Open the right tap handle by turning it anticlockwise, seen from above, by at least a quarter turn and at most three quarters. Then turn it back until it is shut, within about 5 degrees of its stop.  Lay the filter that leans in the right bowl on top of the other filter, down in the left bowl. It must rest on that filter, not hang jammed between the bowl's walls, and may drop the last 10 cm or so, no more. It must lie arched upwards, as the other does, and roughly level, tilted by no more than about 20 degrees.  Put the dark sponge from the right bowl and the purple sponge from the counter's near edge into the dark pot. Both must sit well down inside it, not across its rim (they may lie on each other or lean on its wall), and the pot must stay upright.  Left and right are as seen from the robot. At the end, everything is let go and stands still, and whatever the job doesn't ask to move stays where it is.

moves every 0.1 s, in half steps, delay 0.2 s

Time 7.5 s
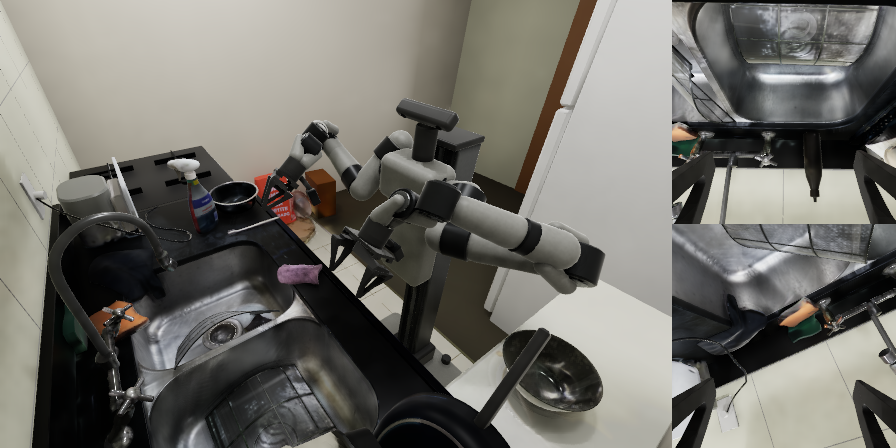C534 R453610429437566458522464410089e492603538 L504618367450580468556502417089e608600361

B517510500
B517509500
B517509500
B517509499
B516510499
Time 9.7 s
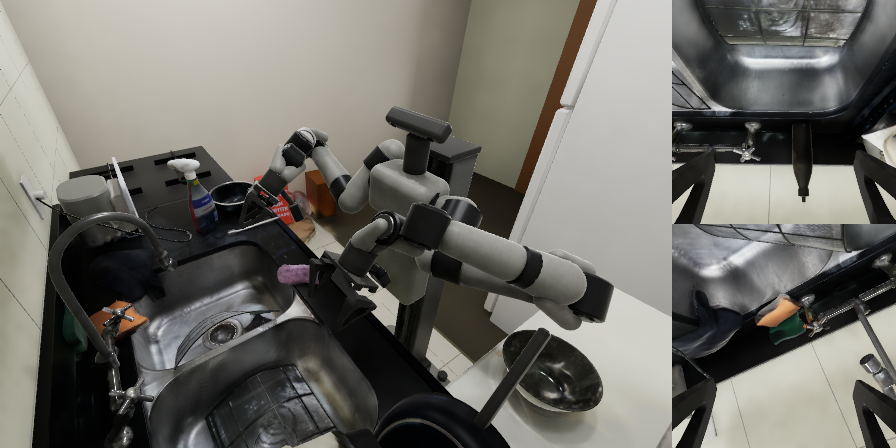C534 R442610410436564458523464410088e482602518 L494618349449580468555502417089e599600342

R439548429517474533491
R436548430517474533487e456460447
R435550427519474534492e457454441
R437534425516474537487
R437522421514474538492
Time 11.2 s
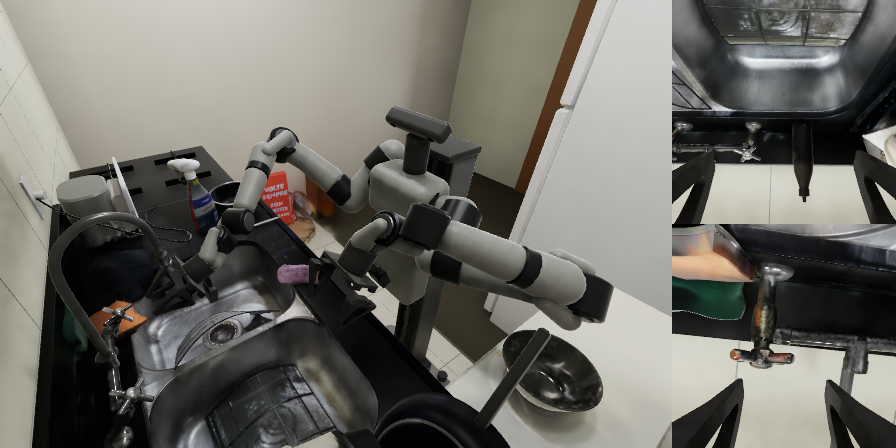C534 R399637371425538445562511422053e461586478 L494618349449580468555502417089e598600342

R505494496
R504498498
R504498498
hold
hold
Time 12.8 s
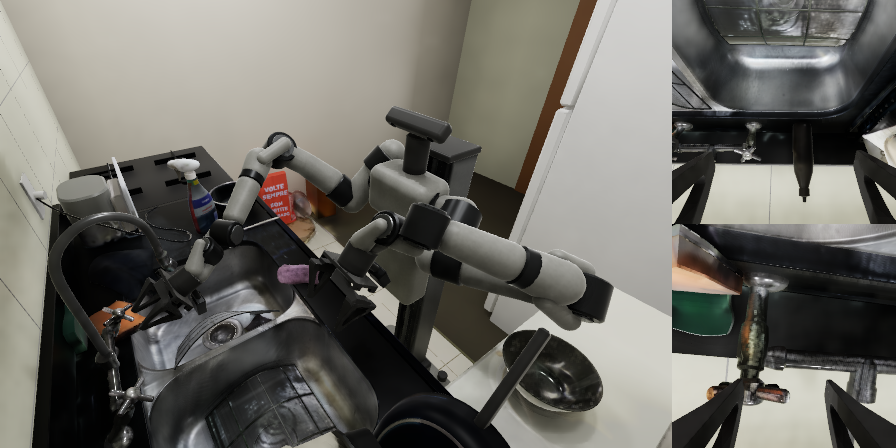C534 R393641365427538443564510424053e461587468 L493618349449580468555502417089e598600342

R475498524
R479502532
R480502537
R481500536
R484498532
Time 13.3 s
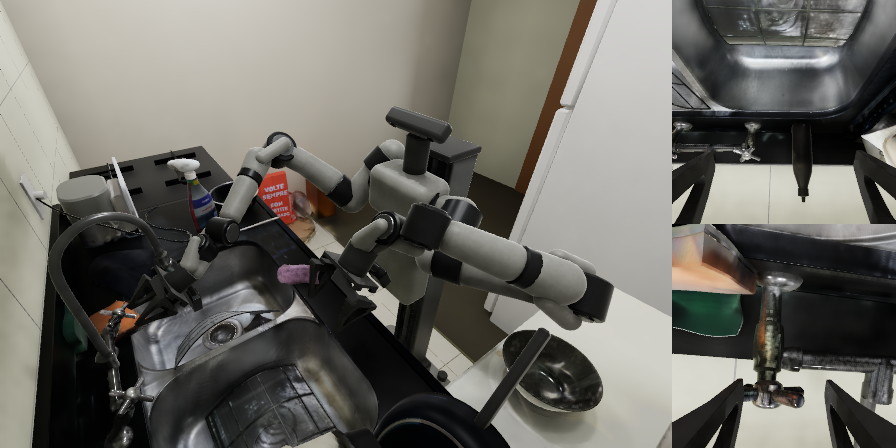C534 R390640367428538442565510425052e461587469 L494618348449580468556502417089e599600342

R484498528
R480498527e502490508
R475498527e501490506
R474496526
R483498515
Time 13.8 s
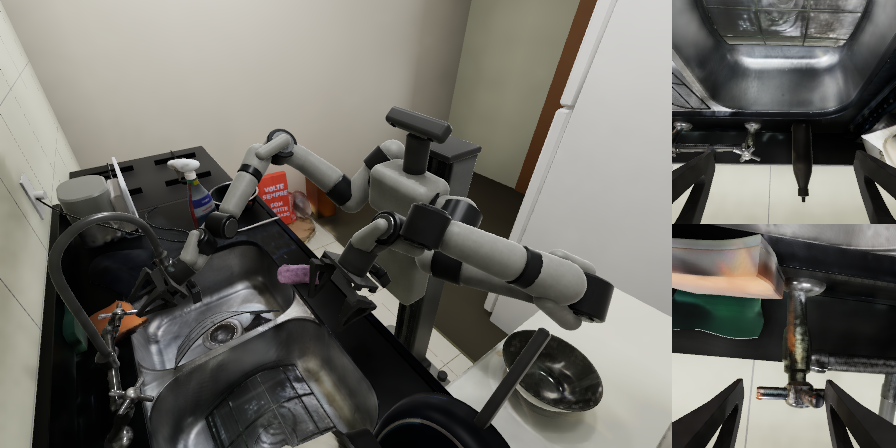C534 R387641373427538443565510424052e461586473 L494618348449580468556502417089e599600342

R480498516
R478496519
R476496518
R475494520
R475494517
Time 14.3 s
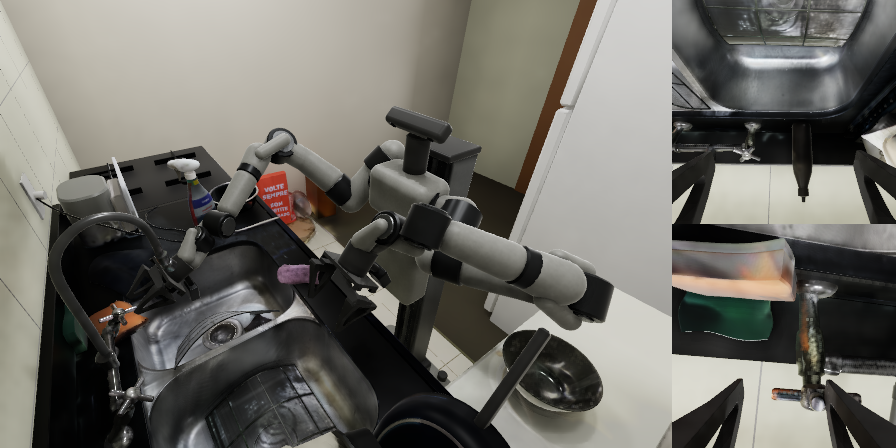C534 R385641375428538443565510425052e461586473 L494618348449580468556502417089e599600342

R477496516
R481496514
R486498510
R489498510
R489500510
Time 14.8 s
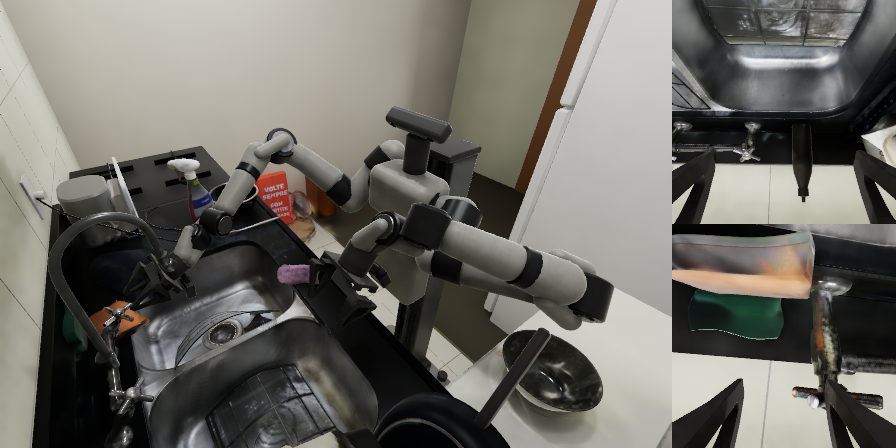C534 R383640377427538443565510424052e461586474 L494618348449580468556502417089e599600342

R489498510
R489500510
R490498508
R494498506
R496500502
hold
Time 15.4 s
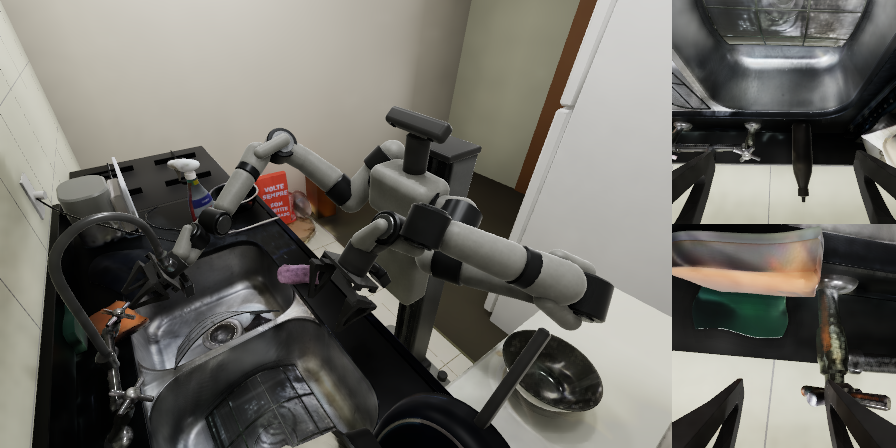C534 R381639377427538443564510424052e461586474 L494618348449580468556502417089e599600342

hold
hold
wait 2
R511502498
R519504496
R521506490
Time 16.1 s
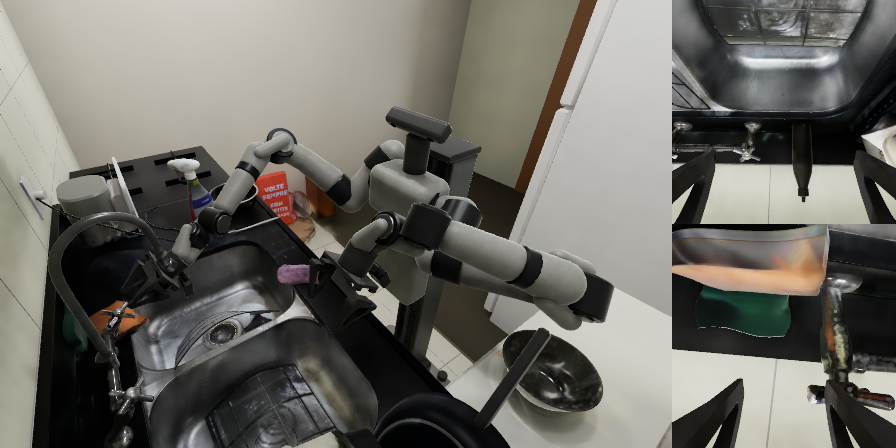C534 R381639378427538444564510424052e461586474 L494618348449580468556502417089e599600342

R523504479
R522500474
R524506475
R525508473
R523506472
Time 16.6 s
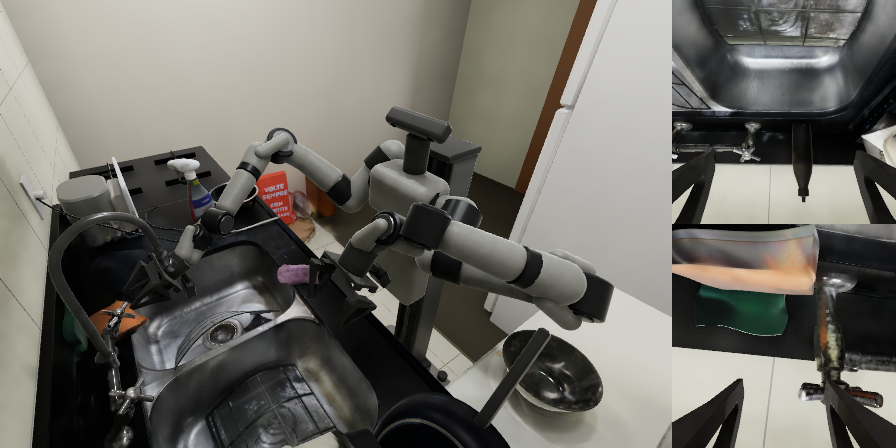C534 R383639377425537445563511423052e461586474 L494618348449580468556502417089e599600342

R520504470
R515502469
R514504471
R515504469
R521504471
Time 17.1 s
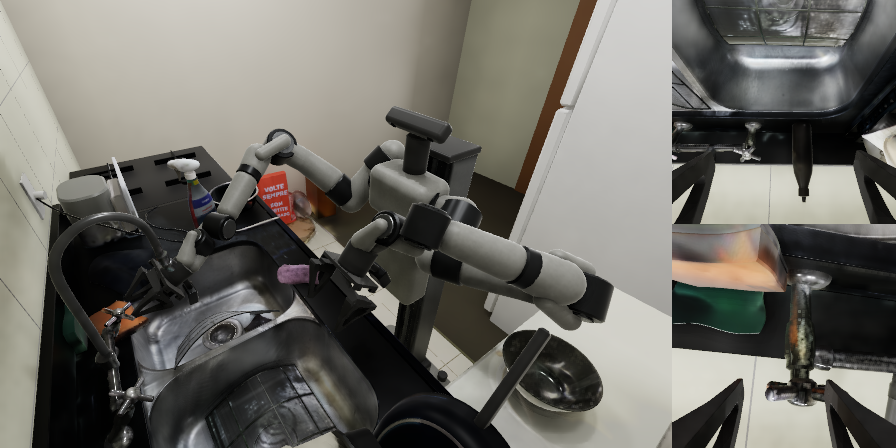C534 R386639371426537444563511423052e461585470 L494618349449580468555502417089e598600342

R526506474
R530508479
R533508483
R535510482
R530510484
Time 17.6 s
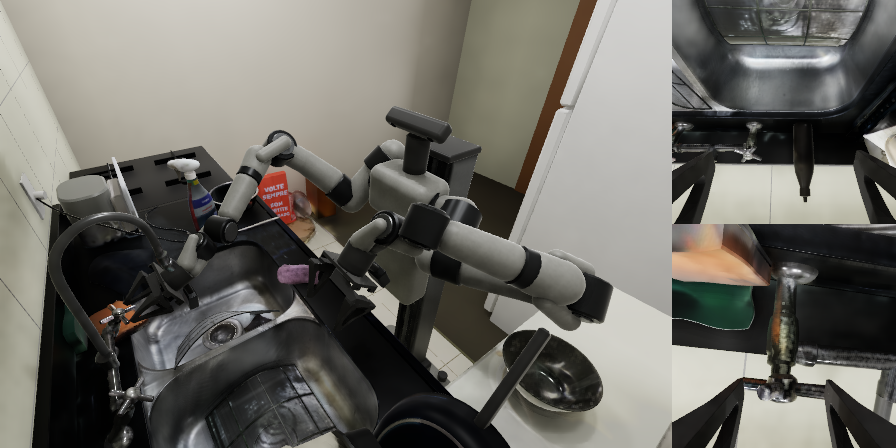C534 R388639367425537445562511423052e461585468 L493618349449580468555502417089e598600342

R527508477
R530508472
R531506467
R527506470
R524508470
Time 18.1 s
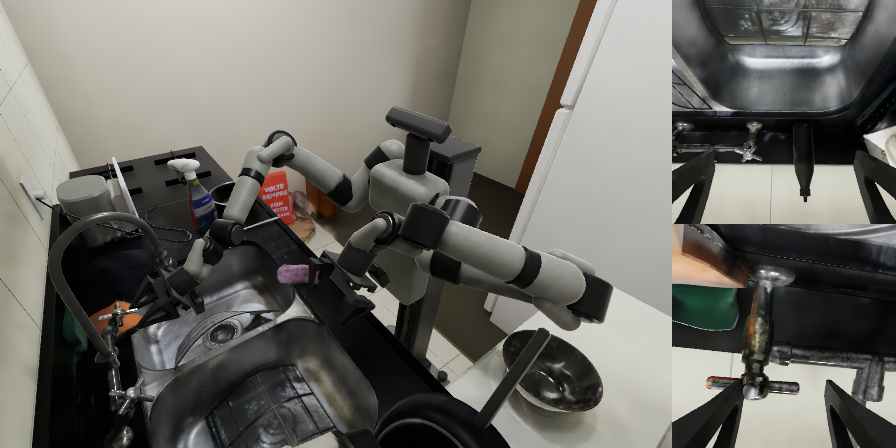C534 R392639364425537445562511422052e461585466 L493618349449580468555502417089e598600342

R519510474
R516508479
R515508481
R513510484
R513508487e498512496
